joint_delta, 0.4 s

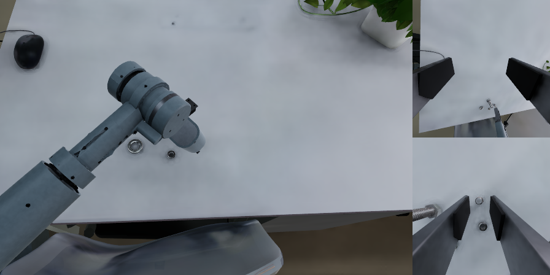R joints 4 96 55 -47 21 73 3, 665 -61 54, 28 13 -95, 43 -90 0, 31. L joints -14 37 -32 -110 121 -90 40, 463 419 226, 33 1 -94, 94 0 33, 88. Camera 583 -315 631, 20 35 -91, 93 -36 6

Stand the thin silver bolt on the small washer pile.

R512517511560496462482494
